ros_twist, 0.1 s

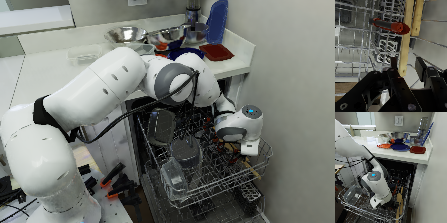R 725 -113 -277, 26 1 -97, 96 -7 26, 33. Camera 50 -420 547, 45 63 -64, 81 -59 -1

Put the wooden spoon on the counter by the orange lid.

twist: {linear: {x: 0.003, y: -0.001, z: -0.024}, angular: {x: 0.00, y: 0.00, z: 0.00}}
gripper: {position: 0.033}
